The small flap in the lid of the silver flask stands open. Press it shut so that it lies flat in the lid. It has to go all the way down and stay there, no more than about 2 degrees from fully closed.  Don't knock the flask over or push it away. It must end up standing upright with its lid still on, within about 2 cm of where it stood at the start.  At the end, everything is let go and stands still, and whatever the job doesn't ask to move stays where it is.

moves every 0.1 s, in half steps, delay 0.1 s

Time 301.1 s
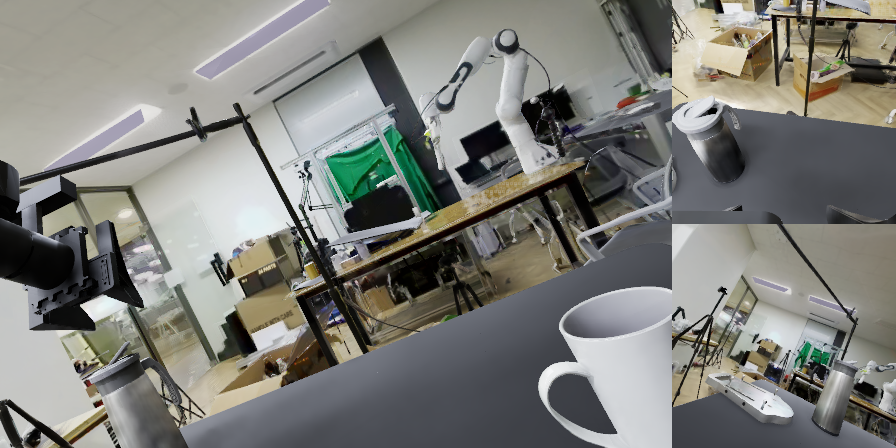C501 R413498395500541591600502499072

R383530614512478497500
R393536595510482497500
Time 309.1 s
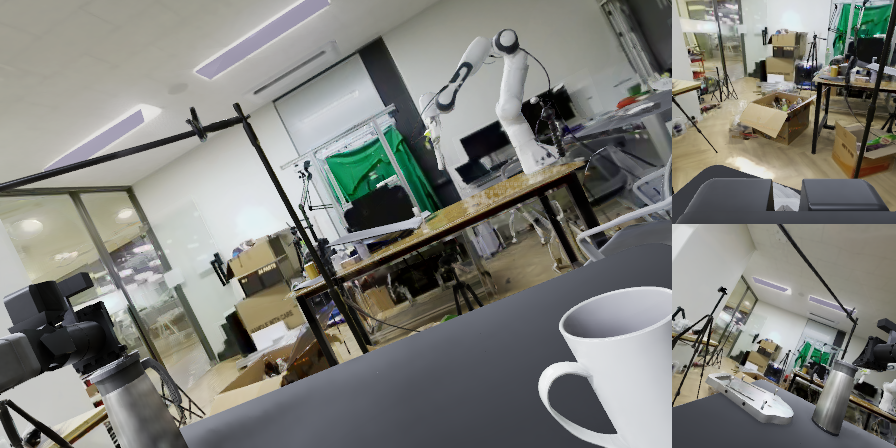C501 R384514439486506599599500514000

R501402494524500504500
R503392474512500503500
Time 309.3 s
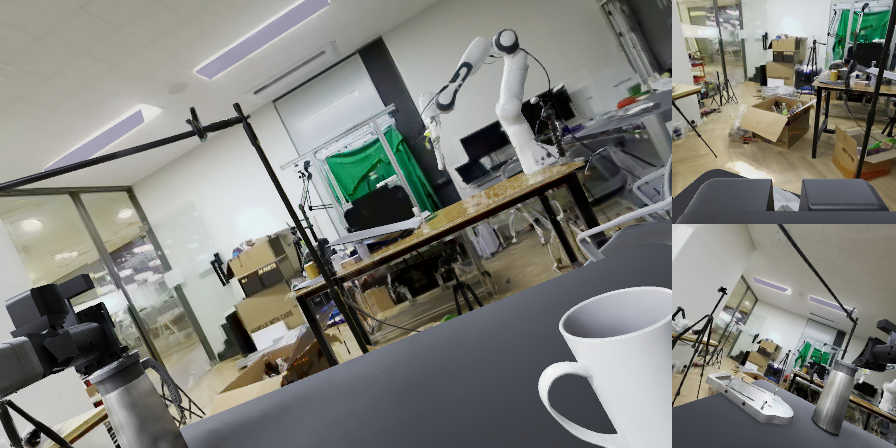C501 R384514440486505599599500514000

R508380455504500500500
R511374431496500498500
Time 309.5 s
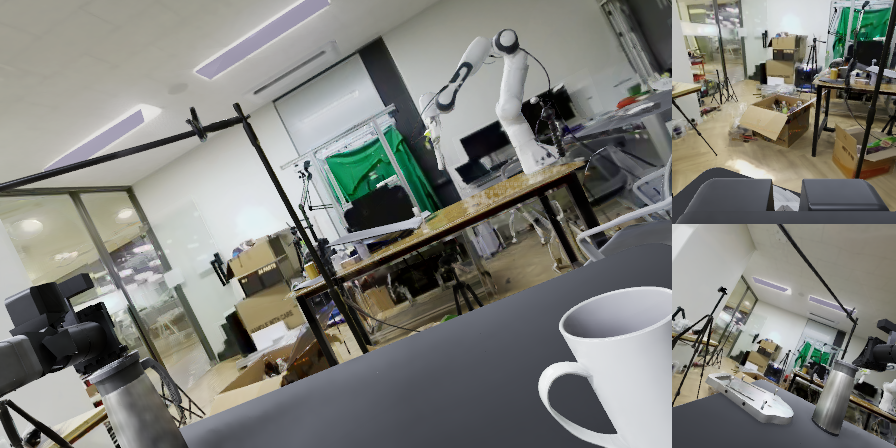C501 R385514438486510598599500514000

R512372416494500499500
R512372416498500500500
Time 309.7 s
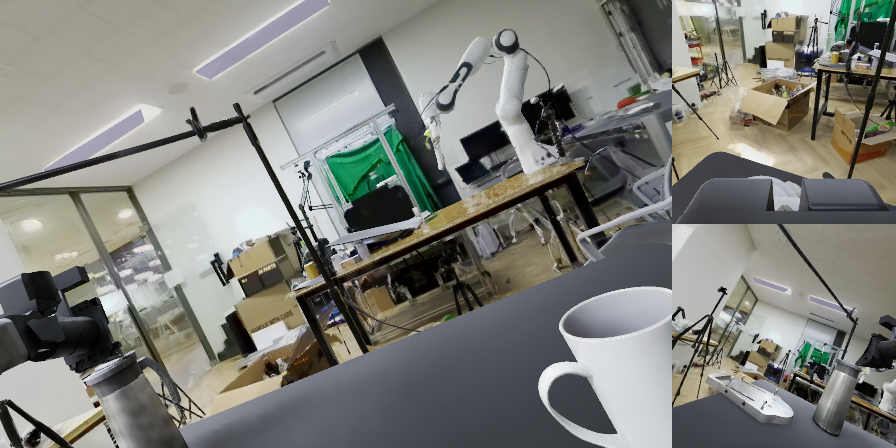C501 R386514432486522597599500514000

R508366443512500501500
R505362467524500504500
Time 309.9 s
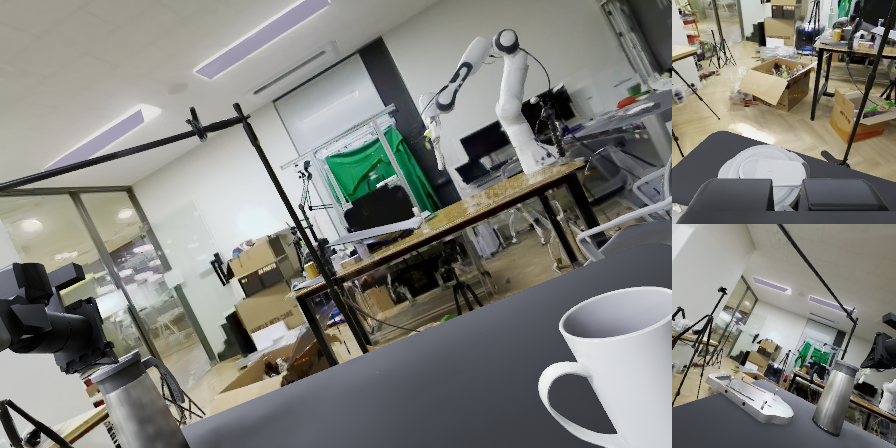C501 R386514427486529595599500514000

R504368480526500503500
R506372463520500504540
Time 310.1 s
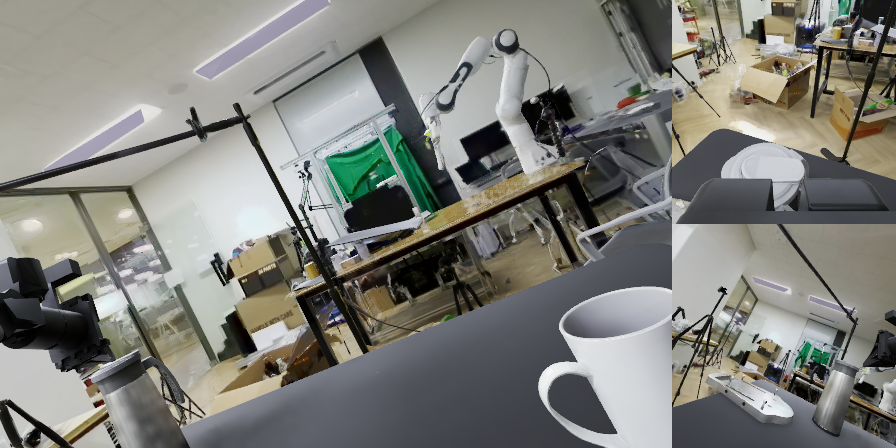C501 R386514426486529595599500514000

R507366451518500502540
R506358457522500504540
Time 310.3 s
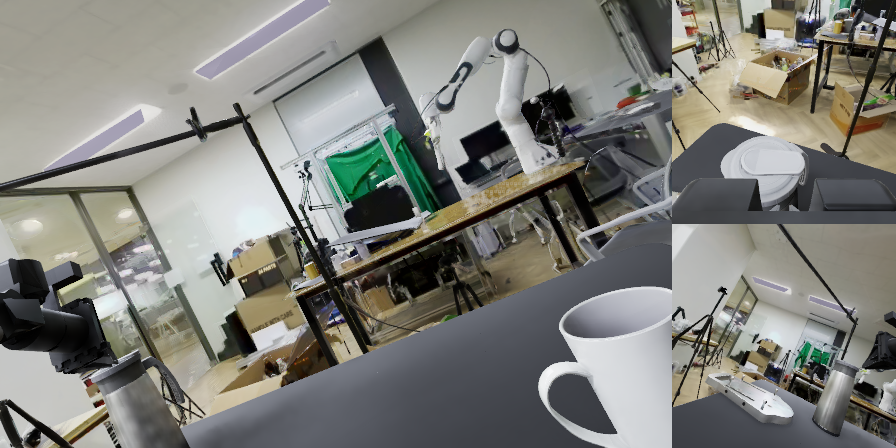C501 R387516424487534593599500514029

R505348471531500505540
R502354480531500505527
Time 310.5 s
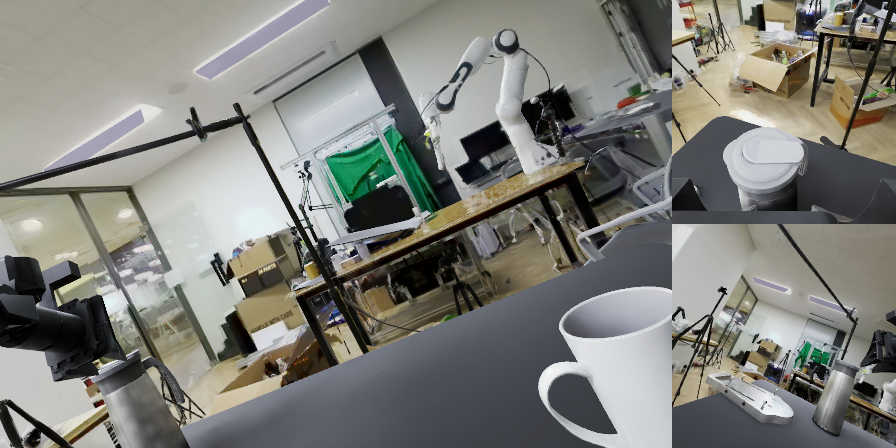C501 R387514422487534593599500514058

R503366474524500504516
R505368465522500504500
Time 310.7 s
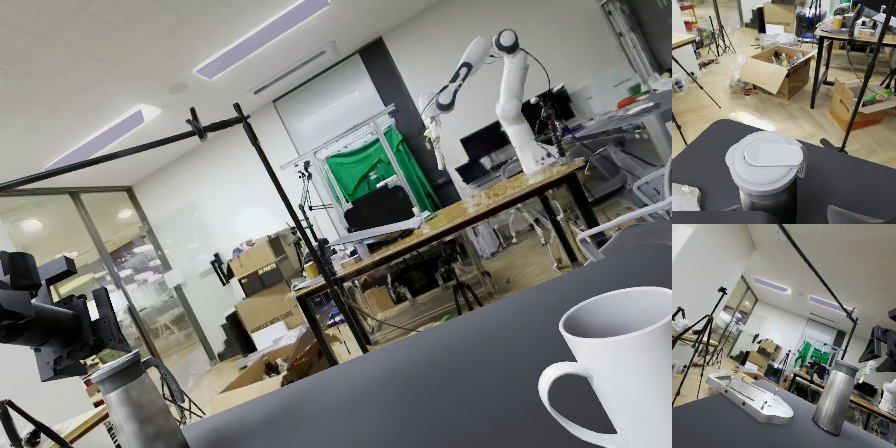C501 R387515421487536592599500514074

R505360471526500503500
R504352476531500505500
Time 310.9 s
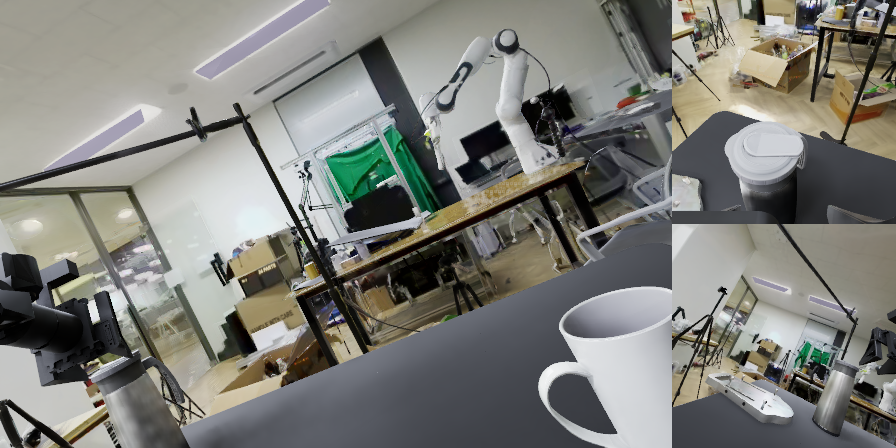C501 R387515420487537592599500514074

R502356480531500505500
R504362476528500503500
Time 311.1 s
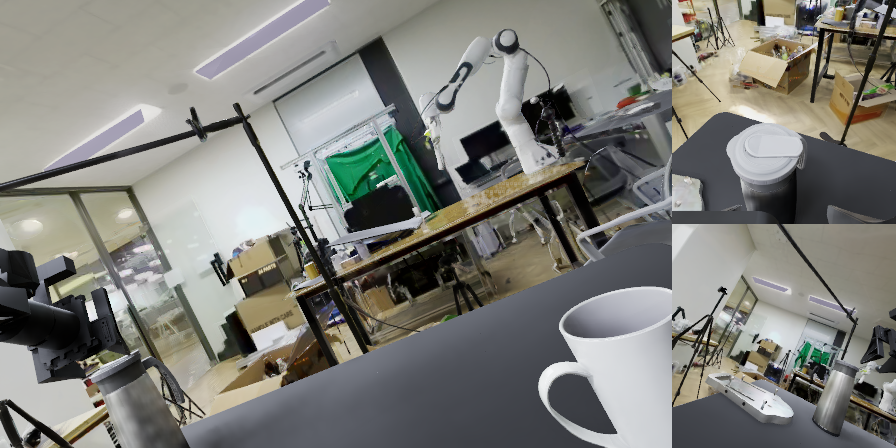C501 R387513420487536592599500514074

R505368471524500504500
R505366467524500504500
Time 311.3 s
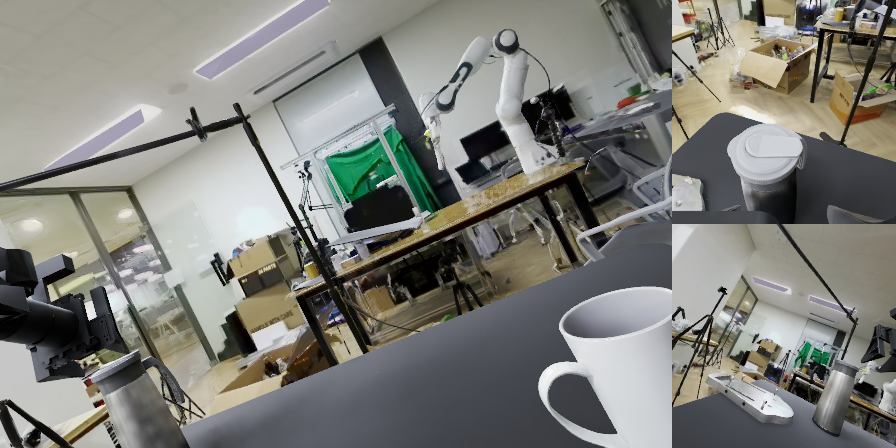C501 R388513419487538592599500514074

R505362467524500504500
R505360465524500504500
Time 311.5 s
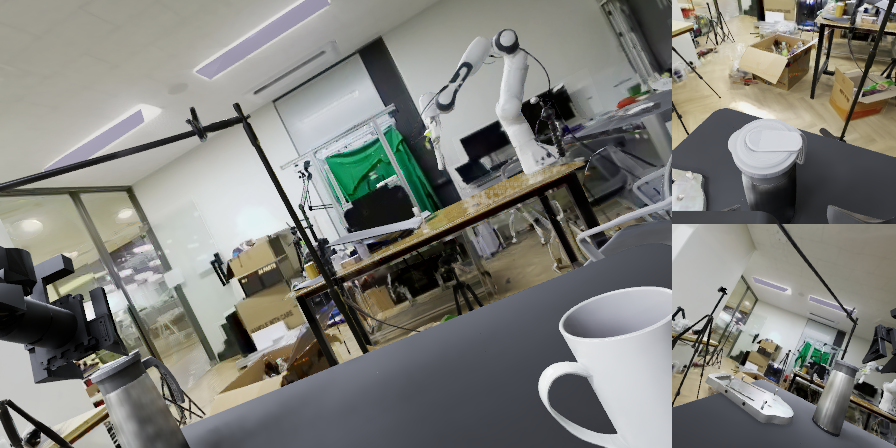C501 R388513417487540591599500514074

R505362467526500503500
R504360476531500505500
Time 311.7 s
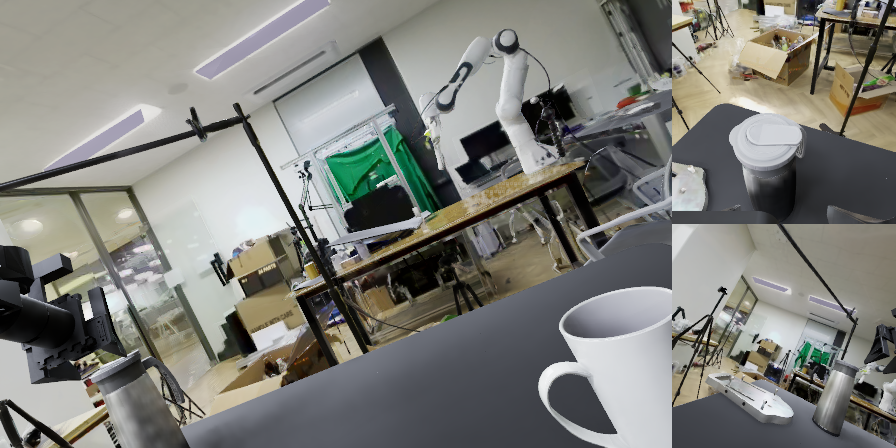C501 R388513416487542590599500514074

R502362480531500505500
R503368486531500505500
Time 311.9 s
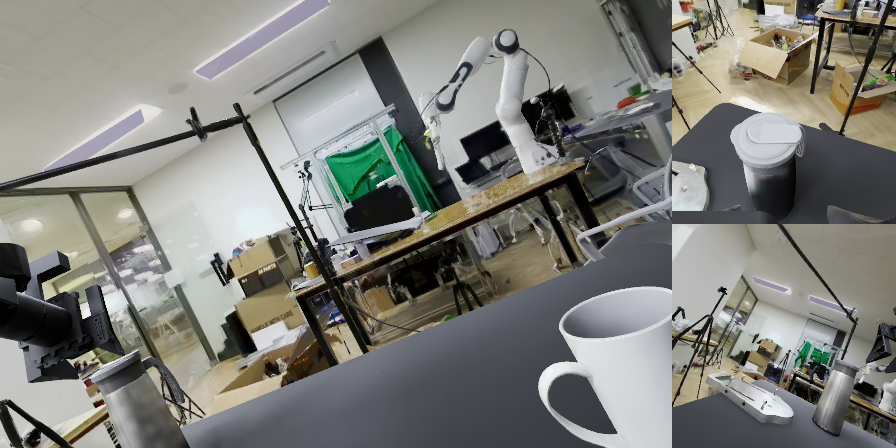C501 R388512415487541590599500514074

R503372488531500505500
R503372486530500503500
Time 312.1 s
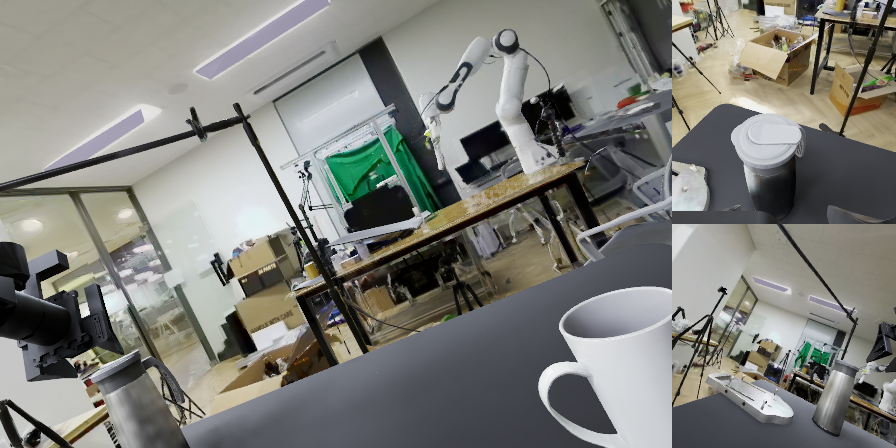C501 R388512415487541590599500514074

R503372486530500503500
R503380486526500503500
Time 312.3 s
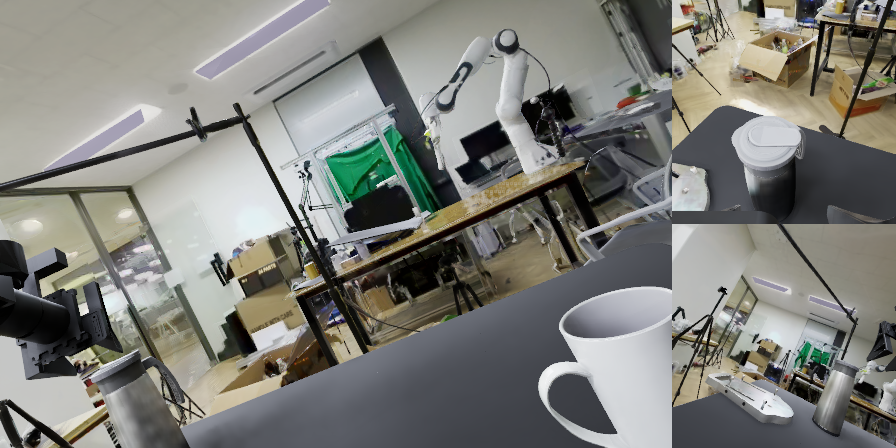C501 R388508415487538592599500514074

R501406488520500504500
R500442496514500503500
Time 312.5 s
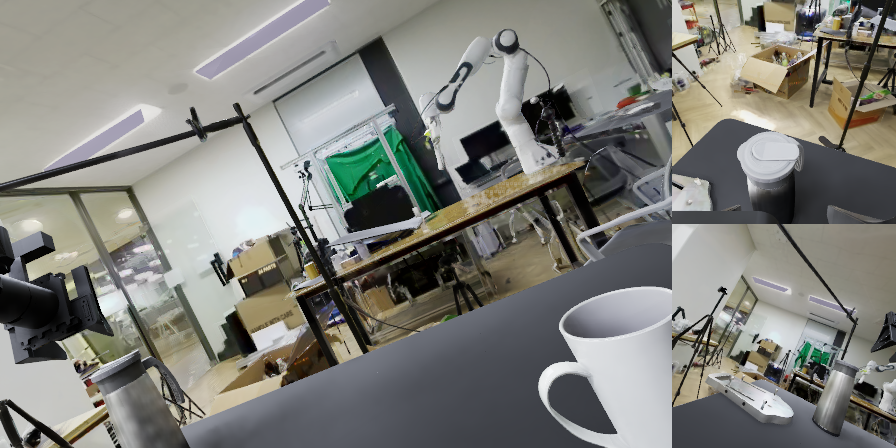C501 R388499413486532594599500514074

R500476500506500501500
hold
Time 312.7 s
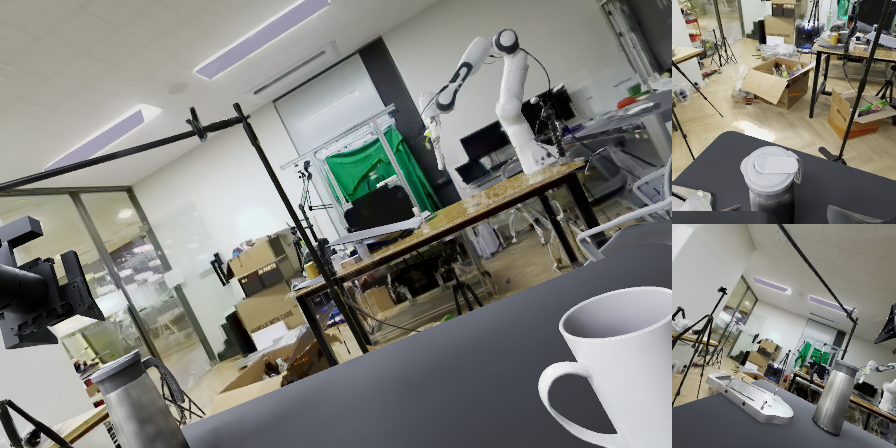C501 R388495413486529595599500514074

R500504504
R500506504
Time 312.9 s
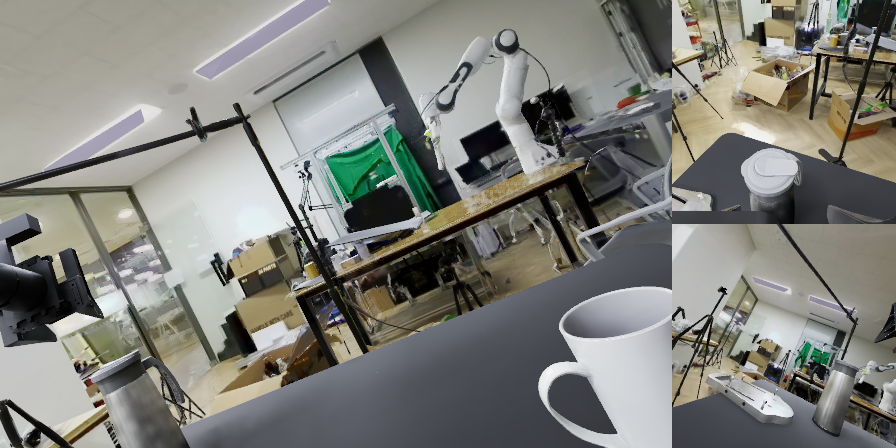C501 R388494413486528595599500514074

R498512504
R500518504
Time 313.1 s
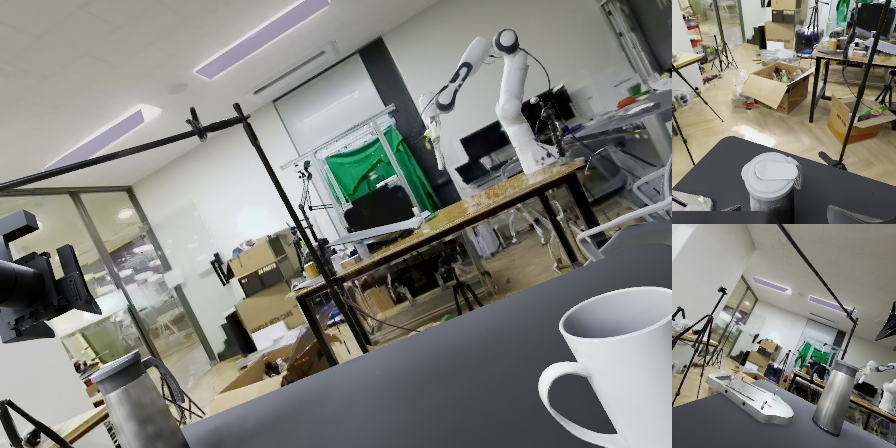C501 R388493413486527595599500514074

R500520504
R498518504
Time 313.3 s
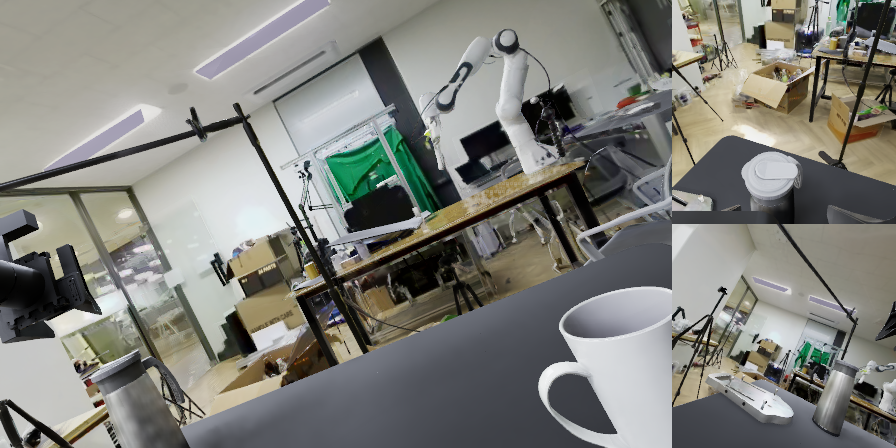C501 R388494413486528595599500514074

R500518504
R500516504
R500516504
R500516504
R500514504
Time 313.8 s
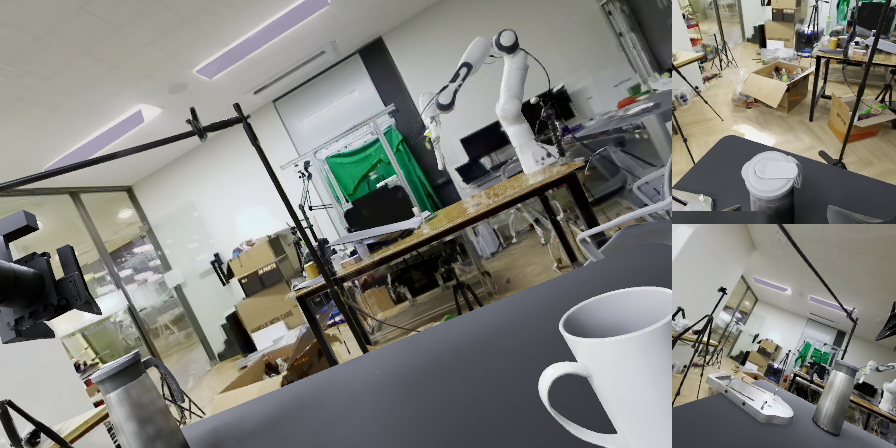C501 R388494413486528595599500514074

R500512504
R500508502
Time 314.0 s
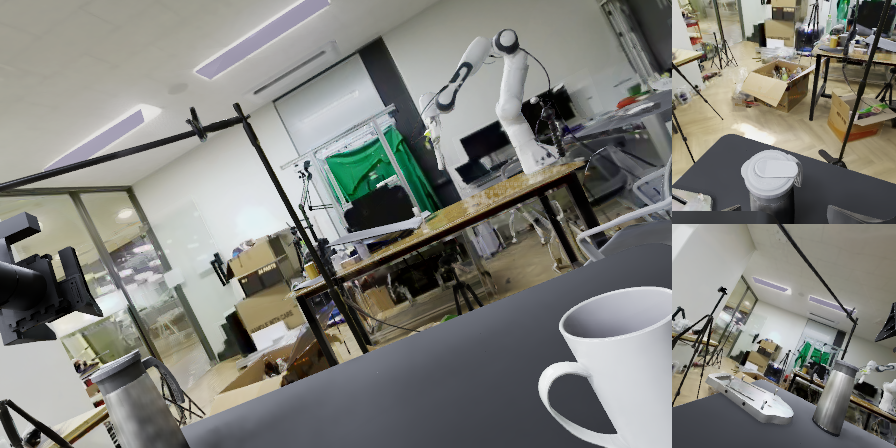C501 R388495413486528595599500514074

hold
hold
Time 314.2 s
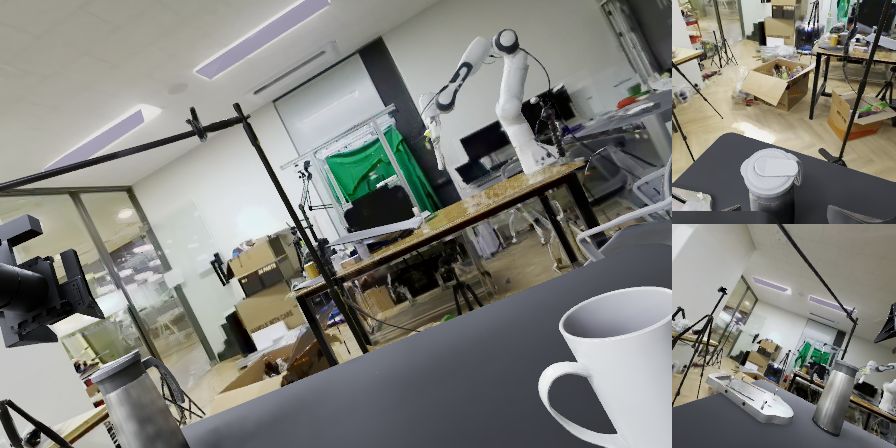C501 R388496414486529595599500514074

hold
hold
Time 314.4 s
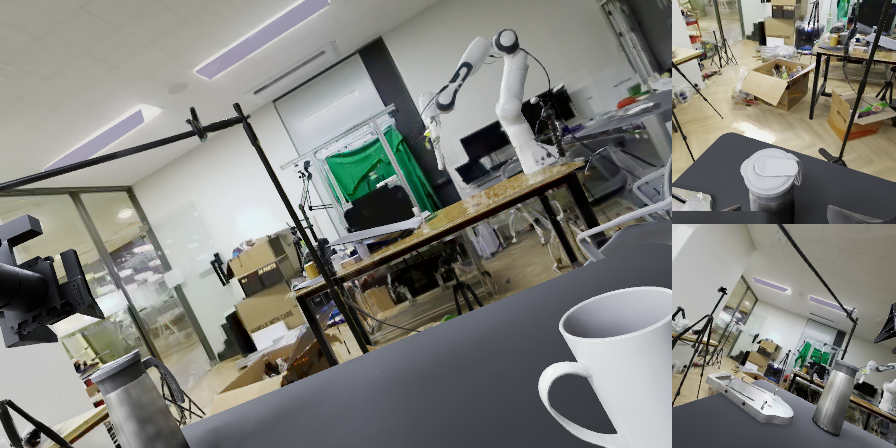C501 R388496414486529595599500514074

hold
hold
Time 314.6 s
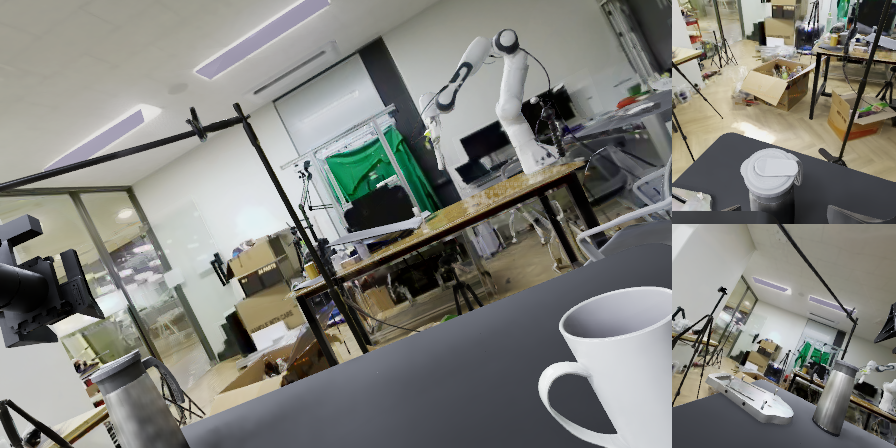C501 R388496414486529595599500514074

hold
hold
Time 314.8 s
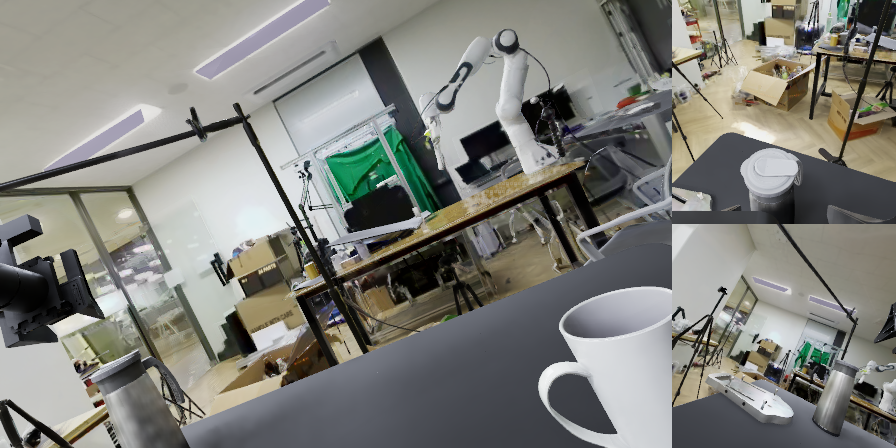C501 R388496414486529595599500514074

hold
hold
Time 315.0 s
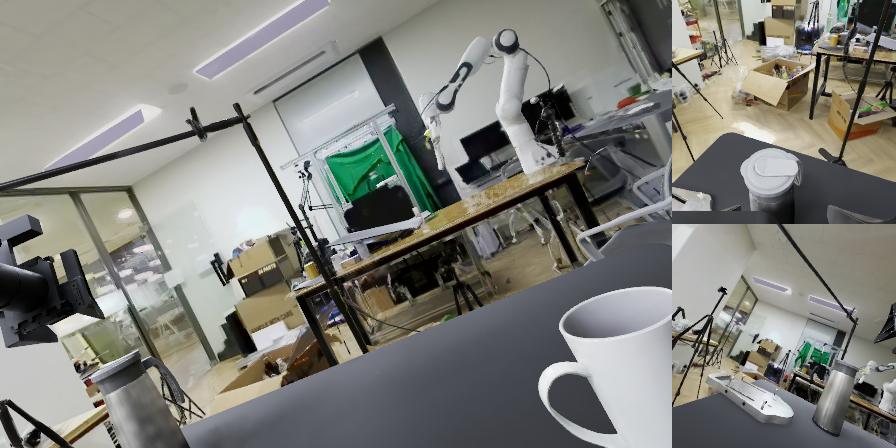C501 R388496414486529595599500514074

hold
hold
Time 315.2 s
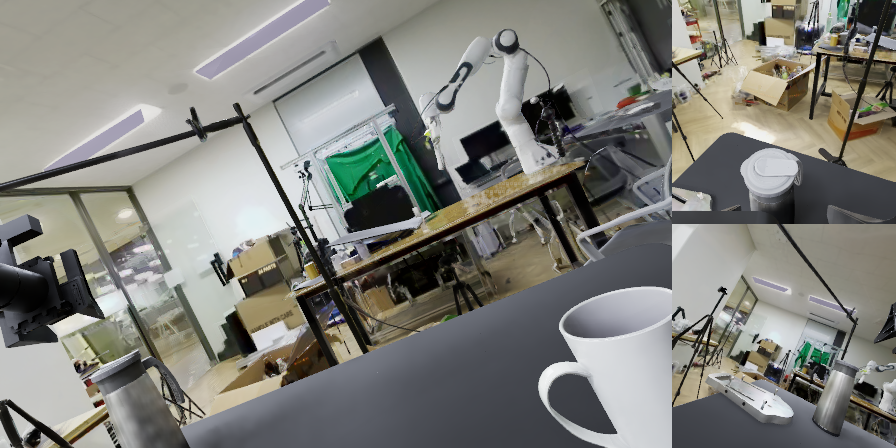C501 R388496414486529595599500514074

hold
hold
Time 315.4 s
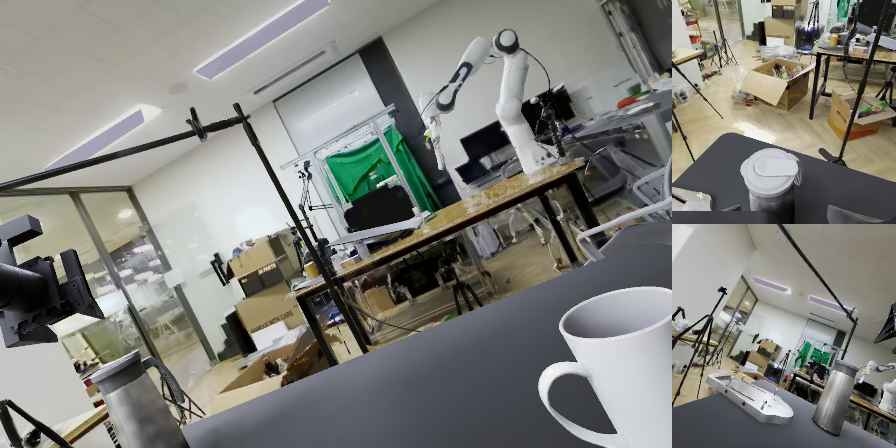C501 R388496414486529595599500514074

done
